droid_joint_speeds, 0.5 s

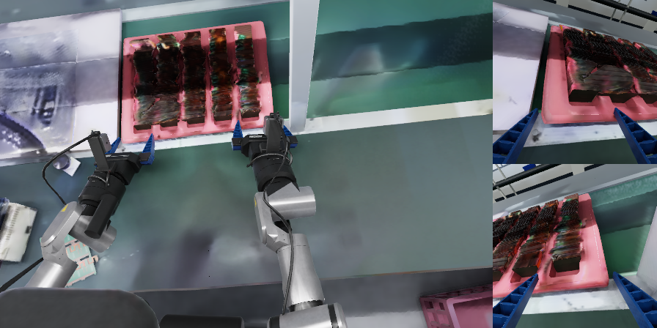R joints -20 -10 8 -70 160 -14 95, 557 -134 45, 87 23 -44, 12 -96 -26, 101. L joints -11 21 -22 -79 -28 13 20, 519 197 42, 91 -13 -40, -2 -96 27, 101. Camera 155 -200 987, 30 10 -95, 2 -100 -9

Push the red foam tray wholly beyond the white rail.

[0.16, 0.00, 0.02, -0.18, 0.02, -0.02, -0.01, 0.00, 0.15, 0.01, 0.00, -0.15, -0.04, -0.01, 0.02, 0.00]
